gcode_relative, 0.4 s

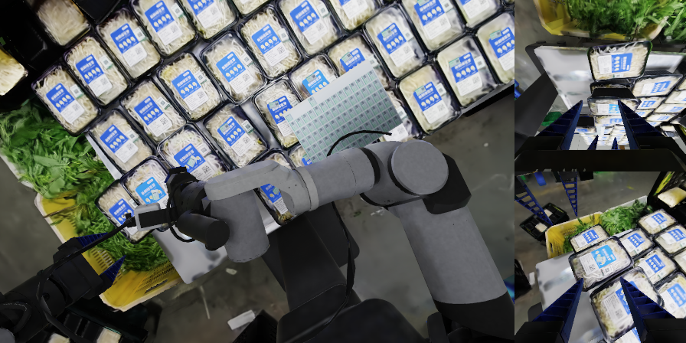R 427 130 233, 26 61 -74, 92 -39 0, 69. L 401 327 216, 1 -29 -96, 100 4 0, 70. Camera 428 -110 828, -10 7 -99, -54 -84 0

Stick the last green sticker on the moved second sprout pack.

M2
